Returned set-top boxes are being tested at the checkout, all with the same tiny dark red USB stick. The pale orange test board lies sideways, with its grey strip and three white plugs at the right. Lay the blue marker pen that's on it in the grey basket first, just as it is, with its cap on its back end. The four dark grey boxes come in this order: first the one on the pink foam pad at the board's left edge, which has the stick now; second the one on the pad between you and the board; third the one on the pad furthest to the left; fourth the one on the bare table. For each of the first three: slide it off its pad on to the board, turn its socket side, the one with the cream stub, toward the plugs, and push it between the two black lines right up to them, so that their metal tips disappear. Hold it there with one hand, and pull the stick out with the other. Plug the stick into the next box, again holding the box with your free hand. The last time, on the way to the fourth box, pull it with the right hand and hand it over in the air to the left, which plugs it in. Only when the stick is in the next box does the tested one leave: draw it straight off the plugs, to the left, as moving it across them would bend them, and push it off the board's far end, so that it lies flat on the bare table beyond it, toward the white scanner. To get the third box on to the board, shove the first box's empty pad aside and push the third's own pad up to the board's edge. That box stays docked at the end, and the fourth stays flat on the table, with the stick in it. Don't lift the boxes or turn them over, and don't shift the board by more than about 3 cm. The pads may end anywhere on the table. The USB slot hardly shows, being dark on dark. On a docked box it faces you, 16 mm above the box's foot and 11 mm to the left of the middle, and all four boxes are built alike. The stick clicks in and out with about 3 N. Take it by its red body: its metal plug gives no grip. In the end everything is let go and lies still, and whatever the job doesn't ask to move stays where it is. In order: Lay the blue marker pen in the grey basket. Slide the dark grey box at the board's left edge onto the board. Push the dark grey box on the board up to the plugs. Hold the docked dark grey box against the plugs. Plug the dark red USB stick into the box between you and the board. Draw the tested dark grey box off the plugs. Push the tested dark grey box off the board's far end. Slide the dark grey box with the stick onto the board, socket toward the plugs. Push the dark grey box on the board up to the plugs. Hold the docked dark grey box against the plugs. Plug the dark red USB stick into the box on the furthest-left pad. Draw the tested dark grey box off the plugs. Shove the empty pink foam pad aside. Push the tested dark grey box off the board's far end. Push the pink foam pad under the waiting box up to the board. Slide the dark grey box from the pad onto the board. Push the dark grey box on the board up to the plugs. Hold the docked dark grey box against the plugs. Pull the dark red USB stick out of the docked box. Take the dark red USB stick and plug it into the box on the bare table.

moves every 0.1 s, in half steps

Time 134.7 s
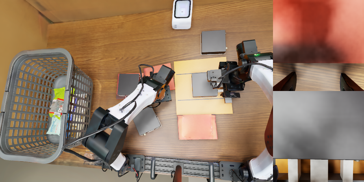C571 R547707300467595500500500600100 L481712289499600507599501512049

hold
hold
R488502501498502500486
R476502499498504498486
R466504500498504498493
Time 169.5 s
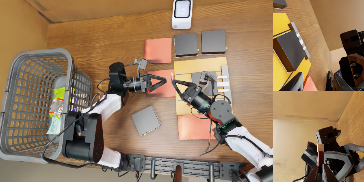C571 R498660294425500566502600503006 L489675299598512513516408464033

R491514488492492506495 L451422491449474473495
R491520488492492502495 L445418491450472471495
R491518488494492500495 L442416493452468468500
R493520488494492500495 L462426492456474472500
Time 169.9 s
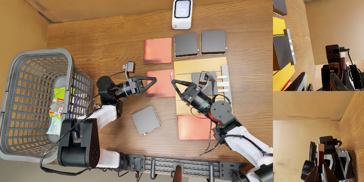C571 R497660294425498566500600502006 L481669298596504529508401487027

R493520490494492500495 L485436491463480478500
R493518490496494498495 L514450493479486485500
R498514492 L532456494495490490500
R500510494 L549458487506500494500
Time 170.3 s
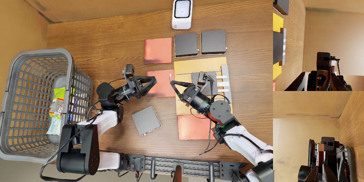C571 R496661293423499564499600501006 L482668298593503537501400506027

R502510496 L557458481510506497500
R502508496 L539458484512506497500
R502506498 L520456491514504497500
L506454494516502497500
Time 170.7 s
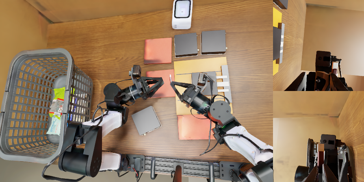C571 R496662293422500563500600500006 L488668297593504535501400508027

L504454492518504497500
L505454490518504497500
L505454490518506497500
L506460492516504497500
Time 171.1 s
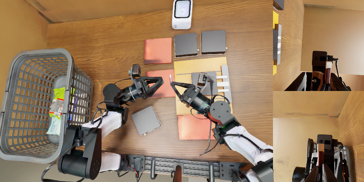C571 R496662292422500563500600500006 L488665296593502536500400505027

L502472494510504499500
L502484496506502500500
L502492498
hold
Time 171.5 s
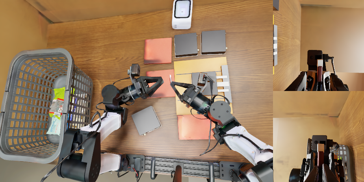C571 R496662292422500563500600500006 L488663296594501535500400502027

hold
hold
hold
L506498504
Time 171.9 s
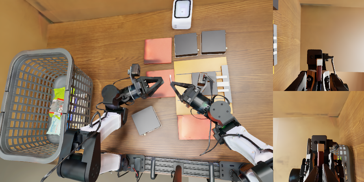C571 R496662292422500563500600500006 L488662296594500535500400501027

L512498507500496500500
L520498507
L522498509
L522498507500496500494
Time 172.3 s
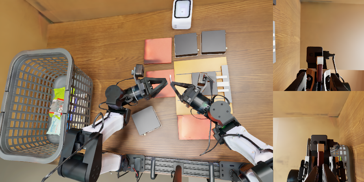C571 R496662292422500563500600500006 L492663294595501533500400501025

L522498505500498500494
L514498507
L505498510
L499498514500494500500
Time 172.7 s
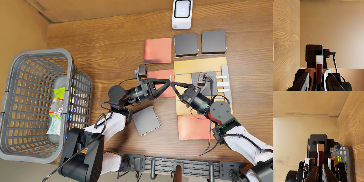C571 R496662292422500563500600500006 L495662293595501531500400501021

L497498514500494500500
L499498512500494500500
L499500512500494500500
L499500510
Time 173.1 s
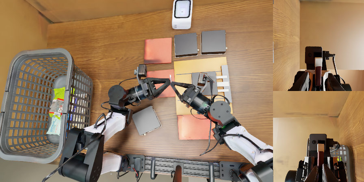C571 R496662292422500563500600500006 L495662294594500533500400501021

L498502506
L498502504
hold
hold
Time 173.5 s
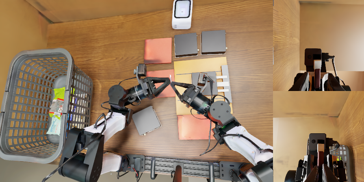C571 R496662292422500563500600500006 L495662295594500534500400500021

hold
L502502502
L502502502
L502504502
L502504500
L502504500
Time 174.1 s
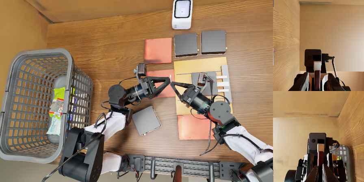C571 R496662292422500563500600500006 L495662295594500534500400500021

hold
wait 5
L500500500500500500489
L500500500500500500489
hold
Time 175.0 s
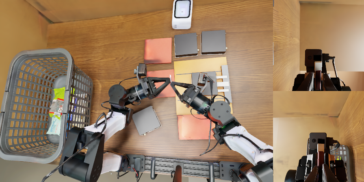C571 R496662292422500563500600500006 L495662295594500534500400501010

hold
hold
hold
L500502500500500500490
L500500500500500500490
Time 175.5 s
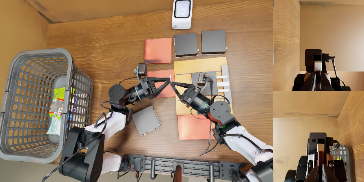C571 R496662292422500563500600500006 L495662295594500534500400501005

hold
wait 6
L500500500500500500514
L500500500500500500512
L500500500500500500508
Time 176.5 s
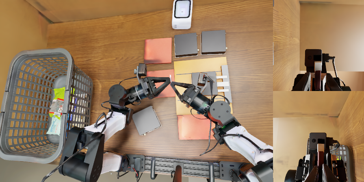C571 R496662292422500563500600500006 L495662295594500534500400501017

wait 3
L502500500
L504500500
hold
hold
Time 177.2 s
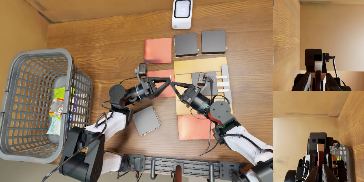C571 R496662292422500563500600500006 L495662295594500534500400501017

hold
hold
L500500502500500500494
L500500500500500500494
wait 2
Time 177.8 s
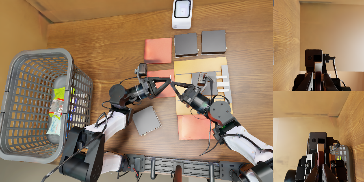C571 R496662292422500563500600500006 L495662295594500534500400501011

hold
hold
L500500500500500500489
L500500500500500500489
L500500500500500500495
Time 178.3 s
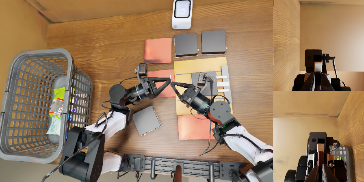C571 R496662292422500563500600500006 L495662295594500534500400501006

L500500500500500500495
L500500500500500500495
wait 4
R500500500500500500525
R500500500500500500525
R500500500500500500517
hold
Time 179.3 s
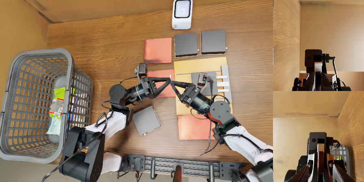C571 R496662292422500563500600500030 L495662295594500534500400501006

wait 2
R523502483498500500500
R544506468
R548508461502498498500
R540512466506494494500
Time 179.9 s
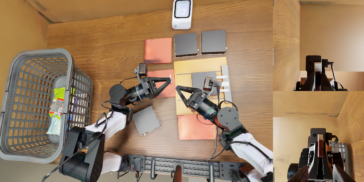C571 R502663287422500563500600500030 L495662295594500534500400501006

R516526469513482485500 L485494489516506507496
R500536470523474479500 L471486477535514516496
R477534473545460472506 L462486470543518524496
R461534474562450467506 L458480466549522525495
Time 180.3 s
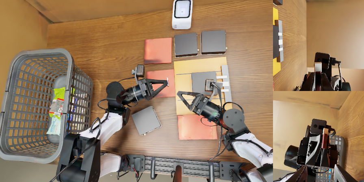C571 R501665283415498552508598516034 L491665293595508530509400499006

R449540473576440462512 L464482470549522523496
R442540471588432459509 L469482474551522521495
R440544465590430459511 L471484477549520519495
R442542459592430463508 L471484481549520519495
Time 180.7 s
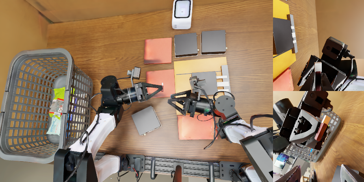C571 R492672279403505522516583553049 L486667289596519523521403490006

R450534463589438471509 L471484483549520517495
R456524468585444480505 L471482487551520517495
R463522476577450484507 L471494489547518520496
R465516484571454486505 L470506494545518522495
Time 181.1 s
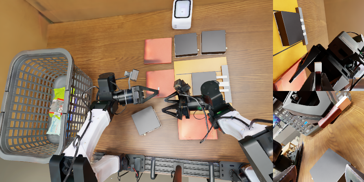C571 R486680274402519497510562578058 L482669285595528516531407482006

R465510490569456486507 L466514494545520524495
R466504494567458488505 L462520494545520526496
R464502496574456490507 L453524486548526532496
R462506498576454490505 L447528479548530538496
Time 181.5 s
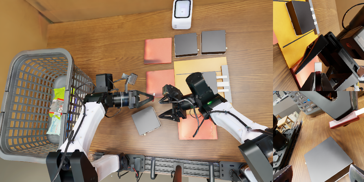C571 R481683270408534481497543590067 L476673281591541509541413472006

R458522496579448484500 L428534466555540551495
R456540496579444478500 L413540452557548561495
R458554492575444476500 L394556429558560571496
R462560492569448478500 L383568412554566577496
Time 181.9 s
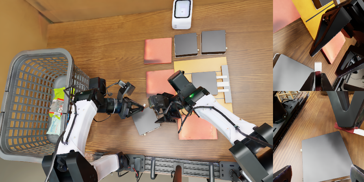C571 R475687266421554470474516595068 L463680271576565500555435448006

R472564497549462483500 L377570412554568581496
R480566501533474488500 L375574412550568583495
R488564507518486493500 L388566420542562576496
R493562510510492495500 L398558425534554568496
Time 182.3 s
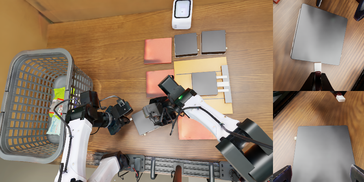C571 R472695264429564470461501592068 L446689258544590502553476419006

R495544510 L419552438525542555496
R498530504 L435550447518534543495
R498518502 L466556462511526527496
R498516502 L489564473507518516496
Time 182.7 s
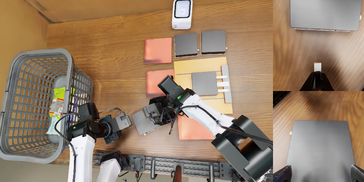C571 R472698265430565470460499592068 L437696252523597508543497410006

R498516500 L505568486500506506496
R498516500 L514568497496498500496
R498512500 L522548507496498498496
R496506502 L530532508498500496496
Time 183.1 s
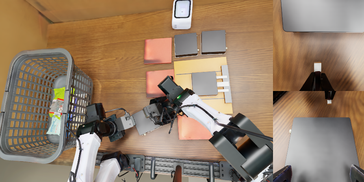C571 R472700265431565469460501592068 L438705255521597510539501408006

R496500502 L524516503
R496496502 L514510495
R494494502 L507510488496496496496
R496494502 L507510490496496496496
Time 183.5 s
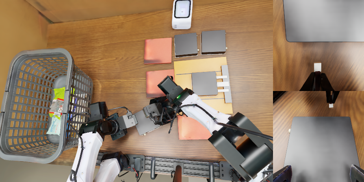C571 R472701265431565469460500592068 L440705256520597511539502408006

R496496502 L507510490496498496496
L507510490
L506508492
L506504494
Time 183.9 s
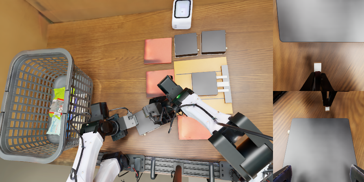C571 R471700265430565469460500592068 L440706255521597509539500408006

L504502498
L504500500
hold
hold
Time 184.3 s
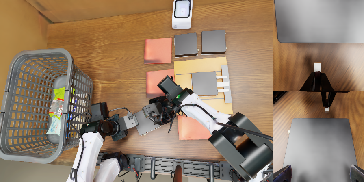C571 R471700265430565469460500592068 L440706255521597509539500408006

hold
hold
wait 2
R504512502 L506502502498496500496
R508524506500502500500 L514504503498492500496
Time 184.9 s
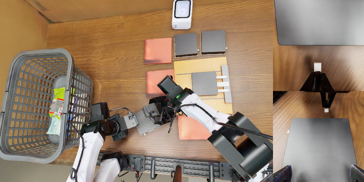C571 R471701266430565469460500591068 L441707255522597509539500408006

R512532505500504496500 L520506505498496500496
R520534499498504492500 L522506507500500500496
R526536493495504488500 L514504503
R528538491493504486500 L506502500
